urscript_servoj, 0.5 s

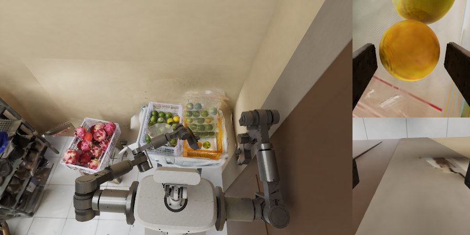R joints 23 98 -88 -101 0 -9 100, 417 -437 140, 4 -1 -100, 100 -3 4, 94. L joints -131 -115 149 -53 -34 67 8, 530 -144 80, 7 -48 -87, -93 -35 12, 59. Camera -172 -4 1447, 57 3 -82, 6 -100 1
servoj([0.3964, 1.7057, -1.5296, -1.7701, 0.0011, -0.1582, 1.7410]) # right
rq_move(0) # right
servoj([-2.2842, -2.0029, 2.6049, -0.9296, -0.5973, 1.1753, 0.1376]) # left
rq_move(95) # left

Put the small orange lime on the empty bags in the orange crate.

servoj([-2.2906, -1.9969, 2.5987, -0.9451, -0.6068, 1.1937, 0.1297]) # left
